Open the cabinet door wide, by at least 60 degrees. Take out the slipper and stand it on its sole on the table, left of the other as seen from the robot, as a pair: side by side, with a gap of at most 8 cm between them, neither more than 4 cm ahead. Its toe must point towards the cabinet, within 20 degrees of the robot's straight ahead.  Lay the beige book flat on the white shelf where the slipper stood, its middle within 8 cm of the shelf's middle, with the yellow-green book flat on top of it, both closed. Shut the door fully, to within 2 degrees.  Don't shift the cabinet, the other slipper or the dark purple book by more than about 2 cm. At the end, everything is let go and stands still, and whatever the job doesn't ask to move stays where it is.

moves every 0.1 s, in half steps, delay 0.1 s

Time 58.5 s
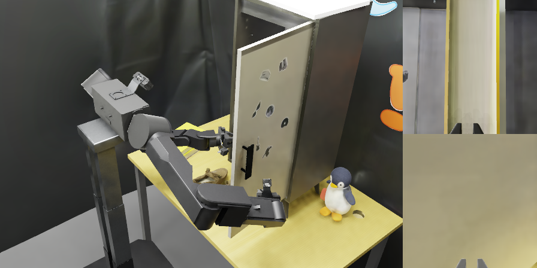C534 R554758535489520597599500511007e505703468 L545757617599503515498600497007e437774655

L513516489502502507500
L510518490502500507500
L510516493504500505500
L511516488504502505500e517486510
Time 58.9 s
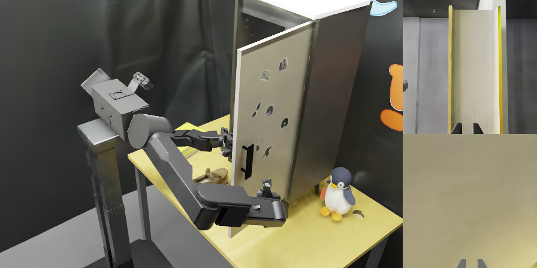C534 R554758535489520597599500511007e505703468 L548756614599503514497600498007e440773654

L511516491502502507500e518482513
L508514499504502505500
L504516505
L499518504
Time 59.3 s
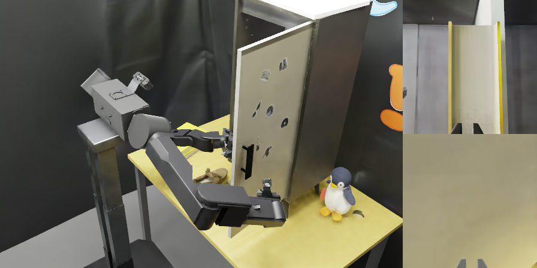C534 R554758535489520597599500511007e505703468 L549756612599505513496600498007e443771654

L499518504
L500518503
L500518503
L499516504
L499510504
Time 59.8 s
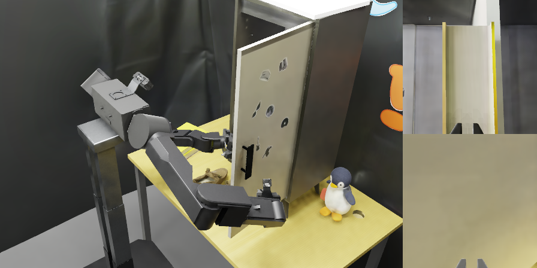C534 R554758535489520597599500511007e505703468 L549757612599506513495600498007e443771654

L499506504
L499506504
L499504504
L499504504
L499504504
L499504504
L499502504
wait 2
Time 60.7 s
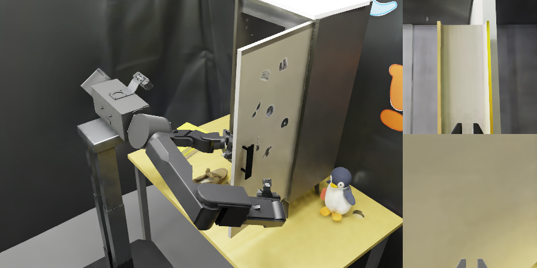C534 R554758535489520597599500511007e505703468 L549758612599506513494600498007e443771655

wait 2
L518500516
L535500530
L544498542
L541494545
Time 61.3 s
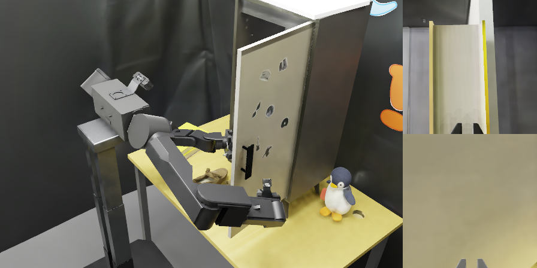C534 R554758535489520597599500511007e505703468 L553759615599507511493600499007e444769656

L539496538
L543496546500494500500e527468520
L546496549500492500500e532464521
L546496549506494499500
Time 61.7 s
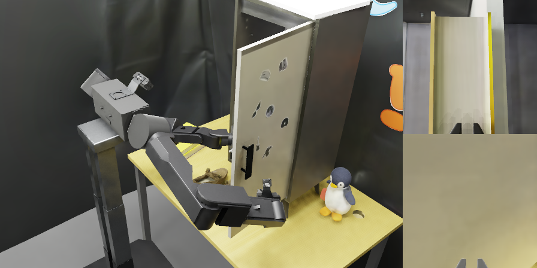C534 R554758535489520597599500511007e505703468 L558759619599507510494600497007e447766658

L541502545
L540504544
L530502534500494503500
L517502525499494502500
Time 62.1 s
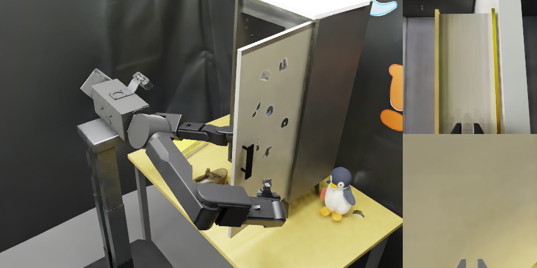C534 R554758535489520597599500511007e505703468 L565758625599505510495600500008e452761661

L509500511
L507500508
L478498496
L452496485
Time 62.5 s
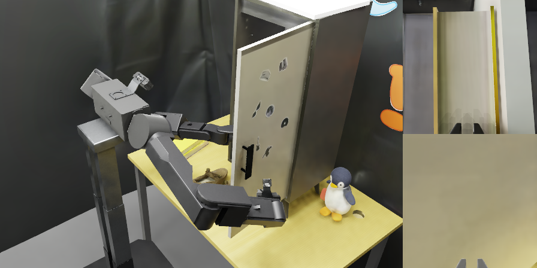C534 R554758535489520597599500511007e505703468 L566758627599506513494600501008e452760662

L431492469e463522517
L416506459494504501500e452530515
L413514453498506503500
L414508455494504501500
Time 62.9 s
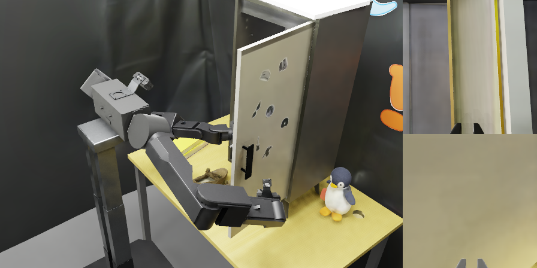C534 R554758535489520597599500511007e505703468 L558756627599506516494600501008e448762665

L421514482490500507500
L426522513485494514500
L430524538485488514500
L453514523488492506500
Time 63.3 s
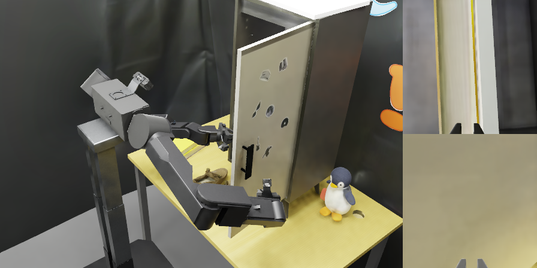C534 R554758535489520597599500511007e505703468 L543759627597514520486599495008e439767667

L457516521489494509500
L452524532485490514500
L444524553485486514500
L457524535489492512500
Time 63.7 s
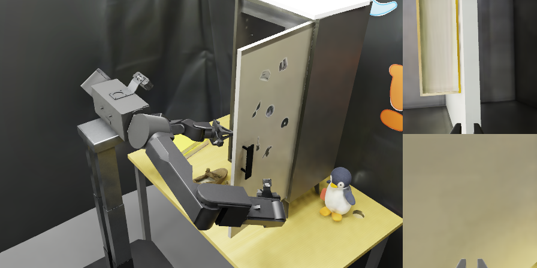C534 R554758535489520597599500511007e505703468 L536762635594524525479597487008e432769669

L459518529489492509500
L452524535485488514500
L443530550485486517500
L457522535490490510500
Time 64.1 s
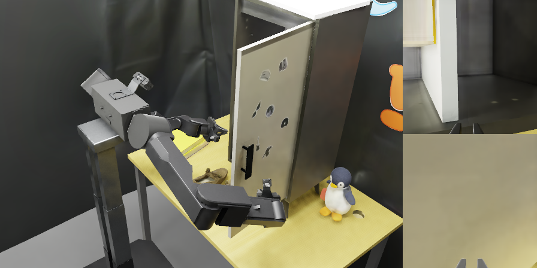C534 R554758535489520597599500511007e505703468 L529766644589535531471593478008e425771671

L458518534490490507500
L452526535485490514500
L442532552485486517500
L458522537490490510500
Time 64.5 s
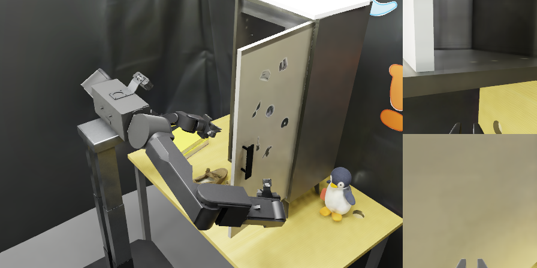C534 R554758535489520597599500511007e505703468 L522770654582545534465588469008e419772673

L459520532490490510500
L452528535487488515500
L444530553488484516500
L457526535492490511500
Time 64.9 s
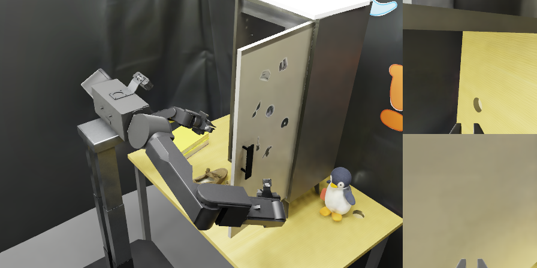C534 R554758535489520597599500511007e505703468 L516773663575555538460582459008e414772675

L459528532492490511500
L453536537488488516500
L445542554489484519500
L459538539492490514500
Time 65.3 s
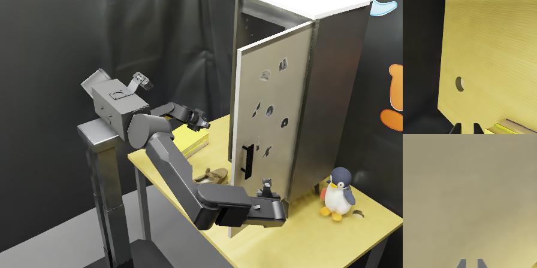C534 R554758535489520597599500511007e505703468 L509776672567564539456576451008e409772677

L464548533494490515493
L460560535491490519493
L453568547491486523500
L458554537494490518500
